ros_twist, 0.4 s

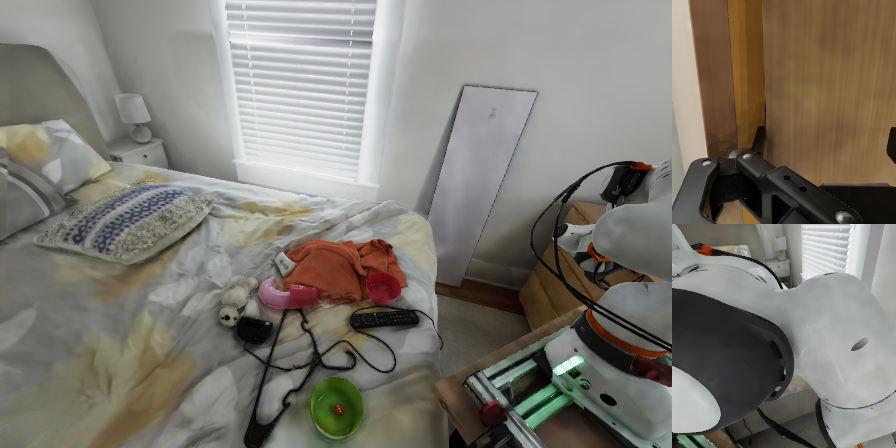R 165 -735 -35, -56 -67 -49, 32 36 -87, 89. Camera -52 661 691, 75 -37 -56, -41 -91 5

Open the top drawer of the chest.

twist: {linear: {x: 0.016, y: 0.022, z: -0.012}, angular: {x: -0.01, y: -0.01, z: -0.01}}
gripper: {position: 0.089}
